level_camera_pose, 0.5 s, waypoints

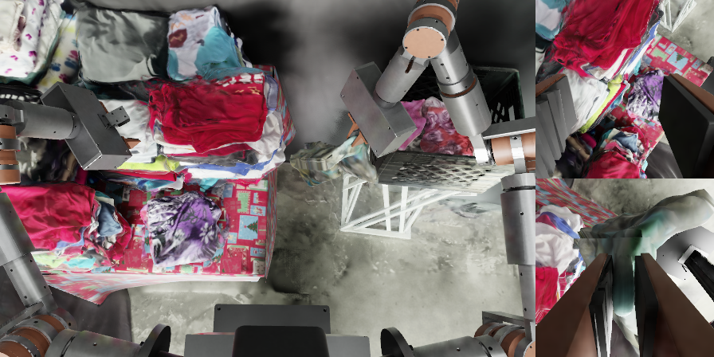R 179 704 361, -12 99 -2, 42 4 -91, 10. L -282 674 357, 24 89 38, 55 20 -81, 45. Camera 1268, 0 93 36, 100 0 0
R545676340488599498542504409010 L430669339524589538555520419045

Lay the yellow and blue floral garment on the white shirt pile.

R495681327476597494525500403000 L461668322542590510521501402037
